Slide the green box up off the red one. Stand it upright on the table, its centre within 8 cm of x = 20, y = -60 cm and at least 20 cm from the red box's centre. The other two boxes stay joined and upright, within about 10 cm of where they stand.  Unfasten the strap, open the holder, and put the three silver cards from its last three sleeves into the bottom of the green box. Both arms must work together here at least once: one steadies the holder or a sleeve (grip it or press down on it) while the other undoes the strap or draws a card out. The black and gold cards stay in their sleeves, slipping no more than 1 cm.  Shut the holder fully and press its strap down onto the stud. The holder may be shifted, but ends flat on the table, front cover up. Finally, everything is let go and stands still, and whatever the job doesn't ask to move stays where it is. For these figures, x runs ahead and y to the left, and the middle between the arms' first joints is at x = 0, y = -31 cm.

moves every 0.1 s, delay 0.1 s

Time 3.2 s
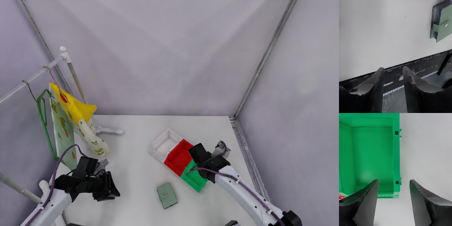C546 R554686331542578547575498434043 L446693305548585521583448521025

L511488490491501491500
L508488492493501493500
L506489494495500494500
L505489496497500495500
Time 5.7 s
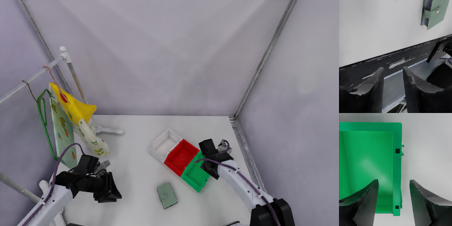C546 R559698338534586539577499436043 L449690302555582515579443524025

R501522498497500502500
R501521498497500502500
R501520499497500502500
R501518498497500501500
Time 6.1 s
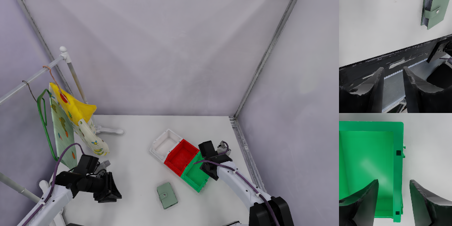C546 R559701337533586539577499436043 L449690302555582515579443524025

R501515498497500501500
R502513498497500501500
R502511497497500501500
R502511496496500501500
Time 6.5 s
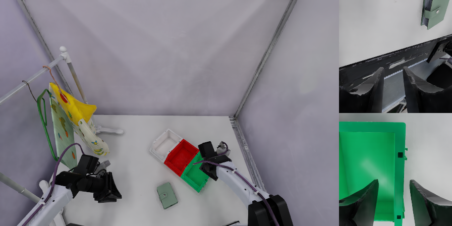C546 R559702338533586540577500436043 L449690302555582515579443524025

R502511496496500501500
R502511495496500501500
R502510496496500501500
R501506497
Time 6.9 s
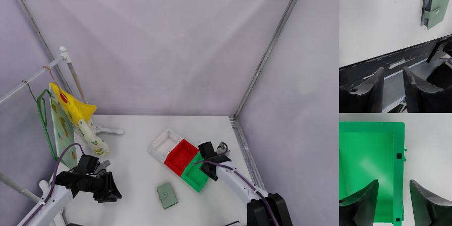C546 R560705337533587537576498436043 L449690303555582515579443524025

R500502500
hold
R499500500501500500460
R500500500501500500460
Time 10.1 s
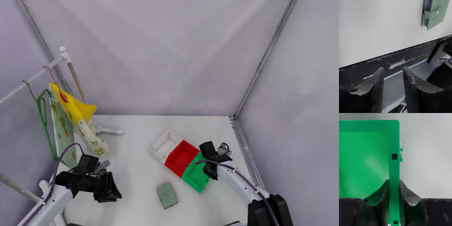C546 R561701335535588533576495435011 L449690303554582515579443524025

R495455509504499502491
R495447509504499503491
R495440508504499503491
R495452508504499503491
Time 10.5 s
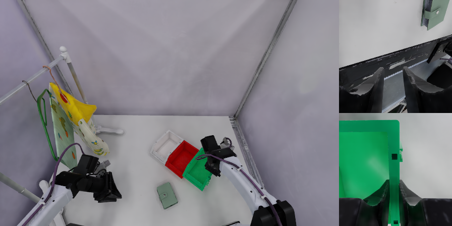C546 R561688335535588533576494435011 L449690303554582515579443524025

R494469509505499503491
R494486507504499503491
R493491509504499504491
R492490514506499504491
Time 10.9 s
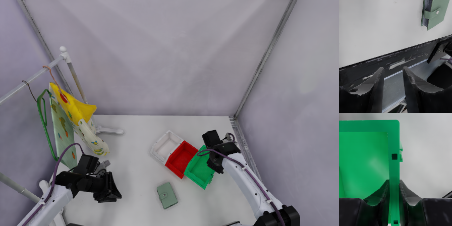C546 R562683333536588531576491435011 L449690303554582515579443524025

R491490516507499504491
R491490516508499504491
R492492514507499504491
R493496511505499504491
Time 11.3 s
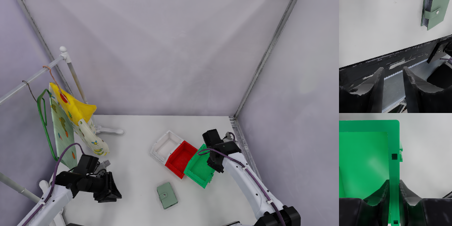C546 R561681335535587534576495435011 L449690303554582515579443524025

R494497507503499503491
R496498504502499502491
R498499502
hold
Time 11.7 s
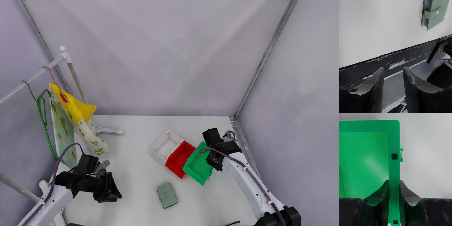C546 R560680337533587537576498435011 L449690303554582515579443524025

hold
hold
hold
R508501494500493500491
R515501489500486500491
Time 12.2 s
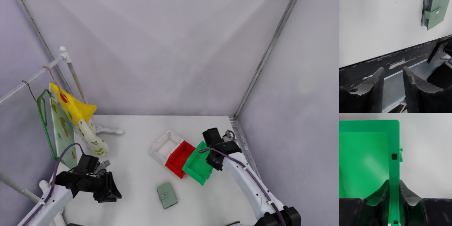C546 R560680338532587537577499437011 L449690303554582515579443524025

R522501483500480500491
R527503480499477499491
R526505482498474499491
R523509484497472499491
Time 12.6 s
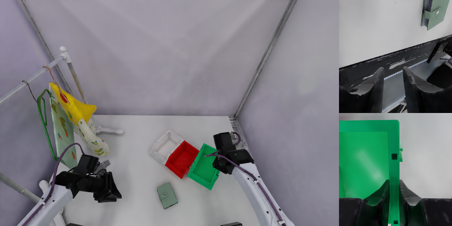C546 R567678332524586545587501452011 L449690303554582515579443524025

R520511486496471499491
R517512486497470500491
R518518485498469500491
R521525482498469500491
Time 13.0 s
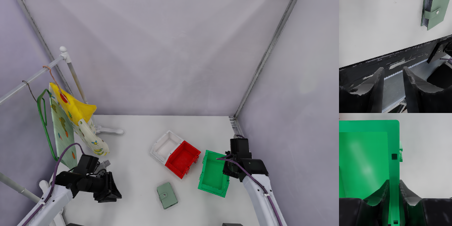C546 R575679327514587548596499473011 L449690303554582515579443524025

R518537485498472500491
R511544489499475501491
R503539496500479502491
R499536501502486502491
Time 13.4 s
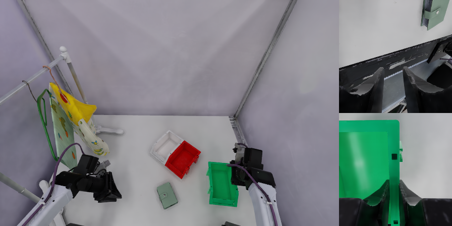C546 R581690321504589546600498494011 L449690303554582515579443524025

R499529505503491502491
R499529505503495502491
R499522503502497502491
R499520503502499502491
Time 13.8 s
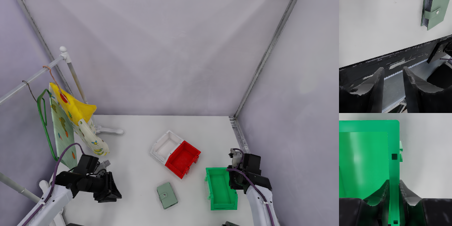C546 R581697322502588548600497501011 L449690303554582515579443524025

R499519502
R498520501500500503491
R498520499499500503491
R498519499499500503491
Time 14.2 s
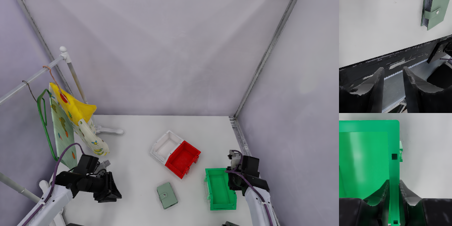C546 R581700323502587549600497502011 L449690303554582515579443524025

R498520499499500504491
R497520498498500504491
R498518498498500504491
R498515497498500503491
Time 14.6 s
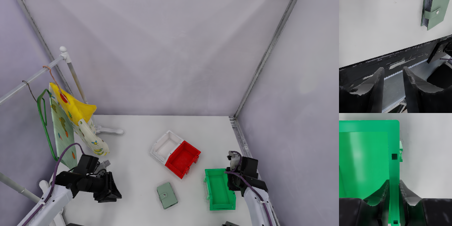C546 R581703323502587549600497502011 L449690303554582515579443524025

R497512497499500503491
R497511496499500503491
R497511496498500504491
R497510496498501504491
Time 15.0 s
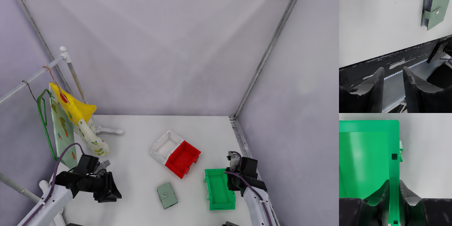C546 R581704323501587550600497502011 L449690303554582515579443524025

R497509496498501503491
R498506497
R498505497
R499505497
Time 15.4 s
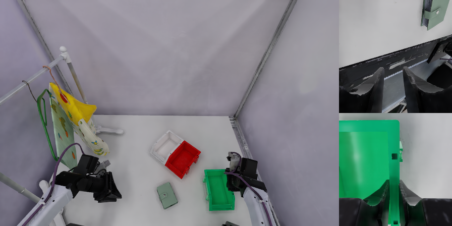C546 R580705323499587550600499502011 L449690303554582515579443524025

R500504497
R500504496498501500529
R501503496498501500529
R501502496498501500526
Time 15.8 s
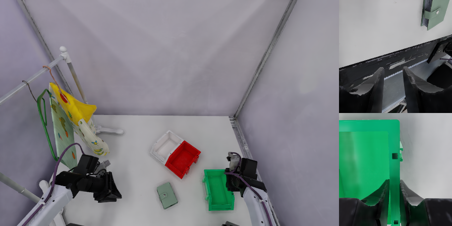C546 R580706322498587549600501502037 L449690303554582515579443524025

R502498500
R502497500
R502497501
R501497501
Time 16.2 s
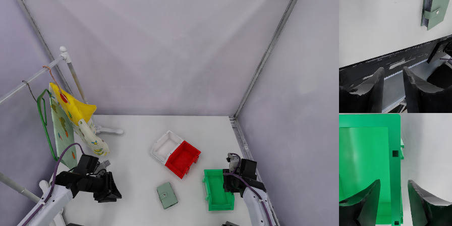C546 R580707322499588548600500502038 L449690303554582515579443524025

R501496501
R501496501
R501496502
R501496503
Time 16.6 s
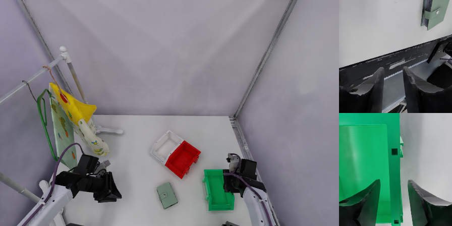C546 R580707322499588547600500501038 L449690303554582515579443524025

R500496503
R500498502
hold
hold
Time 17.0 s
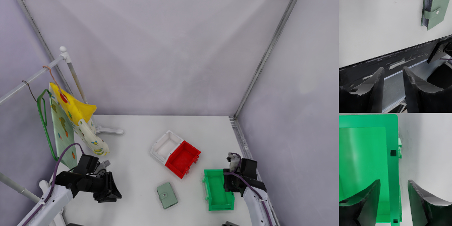C546 R580706322499588548600500501038 L449690303554582515579443524025

R500484501
R499470501
R499456501
R499466498
R491471492498497501500
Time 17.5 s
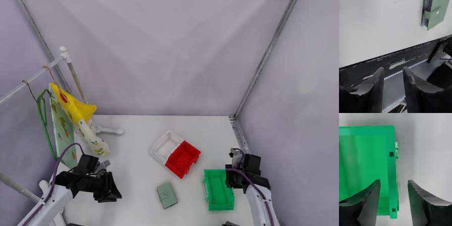C546 R582694325501585552600499501038 L449690303554582515579443524025

R483475488497494502500
R477478489499487503500
R474480492502481503500
R469490493503475504500
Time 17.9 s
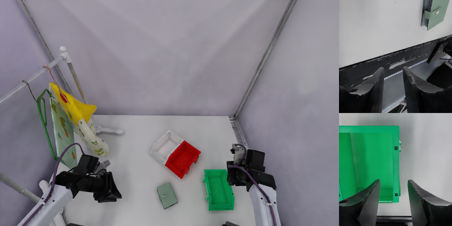C546 R578686323497585552600499506038 L449690303554582515579443524025

R465496493503471505500
R461497496505469505500
R460496497506469505500
R460497497506469505500
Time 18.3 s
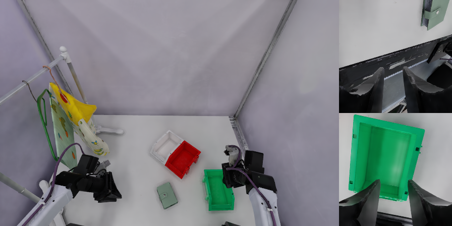C546 R570684322482583553596502529038 L449690303554582515579443524025

R460499496506469505500
R460501495506469505500 L503506504501500498500
R460501494506469505500 L507513509501500497500
R460504493506469505500 L510520513501500495500
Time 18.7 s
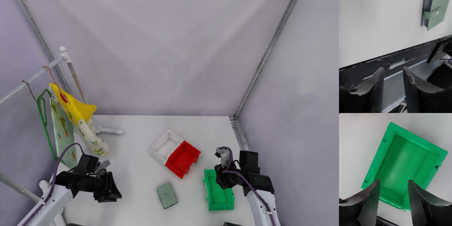C546 R559682322464578551583502556038 L449692304555582516579443524025

R460506493505469505500 L512525513501500494500
R460509492505469505500 L513524514502500492500
R461510493506469506500 L515521515503500491500
R461512494505469507500 L513513512503501493500
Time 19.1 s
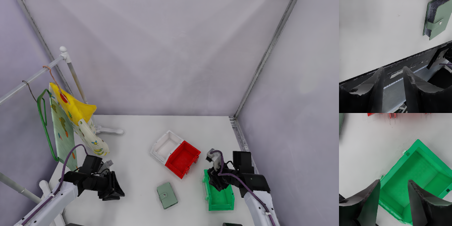C546 R551682321451575544568501573038 L451699308557581516577441525025

R462513496504469509500 L510506507503501494500
R461513497504469510500 L508500503503501495500
R461513497503469511500 L507499499502502496500
R460514495503469512500 L506500496500502497500
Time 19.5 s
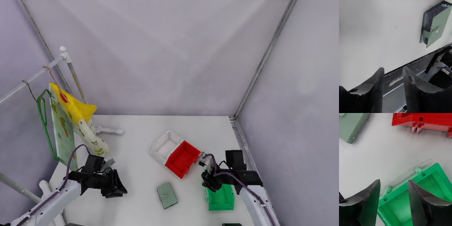C546 R542685320438572531548503588038 L452700311559579519575438524025

R460514494503469513500 L505501494499502497500
R460514494504470514500 L504501494499502497500
R460514493504470514500 L503501496
R460515492503470515500 L502499498
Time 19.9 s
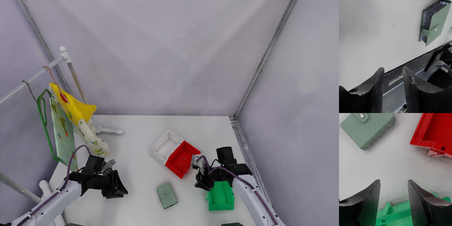C546 R533689320426566514524506597038 L453701309561578517574437524025

R461516491503470515500
R461515492503470515500
R461511493504471516500
R470503496505478514500
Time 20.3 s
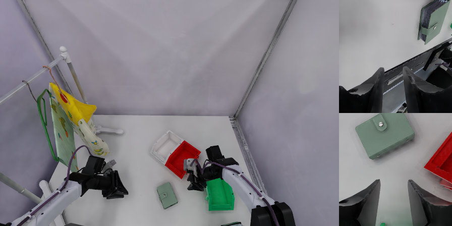C546 R524696319420560492497510599038 L453700309561577517573436523025

R472501496505480514500
R475500494504482513500
R474502493502481512500
R479502490500485510500
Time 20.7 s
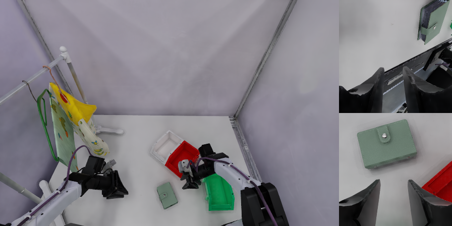C546 R518699320418555481480503598038 L453700309561577517573436523025

R482500489499487510500
R484498488498489509500
R484498488497489509500
R484500487497489509500
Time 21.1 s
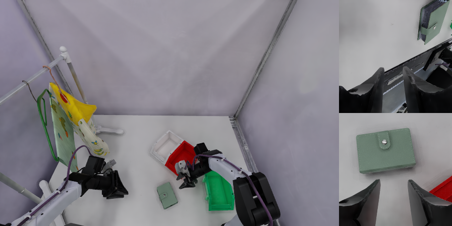C546 R514700321419552474470501595038 L453700309561577517573436523025

R485500486496490508500
R485500486496490508500
R486498487496492508500
R489497488496494507500
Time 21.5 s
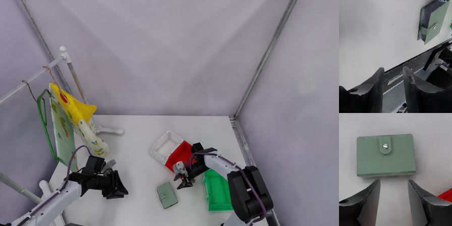C546 R512702320420550468463499593038 L453700309561577517573436523024

R492496487496496506500
R493495488496497506500
R493495488495497506500
R493495488495497505500
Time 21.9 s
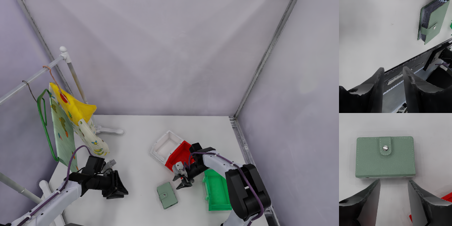C546 R511702320419549467461498592038 L453700309561577517573436523024

R494496489495498504500
R496497493496499503500
R498498497
hold
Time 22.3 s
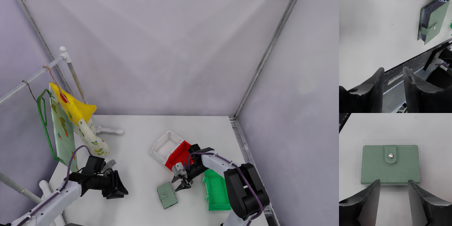C546 R509701317418544463459501591038 L453700309561577517573436523024

hold
hold
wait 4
R492506496
R483510490
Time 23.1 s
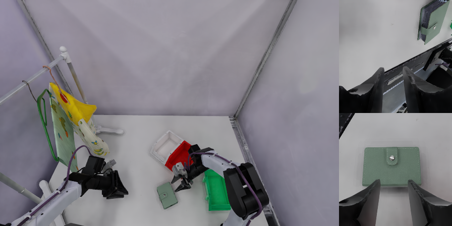C546 R509701317418544463459501591038 L453700309561577517573436523024

R483511490
R482511488
R483507494502502501500
R483506495503502501500
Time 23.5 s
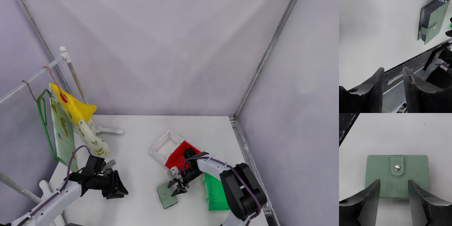C546 R504706312420544460458504591038 L453700309561577517573436523024

R485503496503502501500
R489503498503502501500
R492504501503502501500
R494505500503502501500
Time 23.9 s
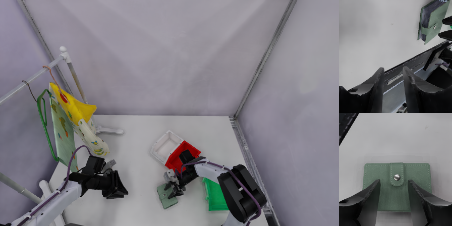C546 R501707311419544461458504591038 L453700309561577517573436523024

R495506499503501501500
R497509498
R497510499
R498508499
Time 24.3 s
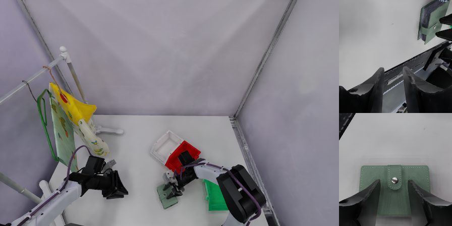C546 R499709311419544462459502591038 L453700309561577517573436523024

R499507498
R500507497
R501507497
R501506497
